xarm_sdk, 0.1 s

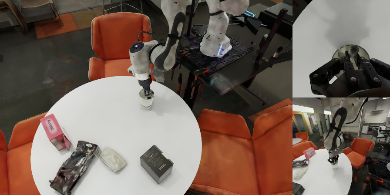R 541 50 94, -15 10 -98, 52 85 0, 18. Camera 1001 671 972, -38 -53 -76, -82 57 1
arm.set_servo_cartesian([541.1, 49.9, 93.6, 179.8, -10.4, 148.5])
arm.set_gripper_position(170)

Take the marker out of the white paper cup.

arm.set_servo_cartesian([537.0, 51.0, 159.5, 179.8, -10.0, 148.4])
arm.set_gripper_position(0)
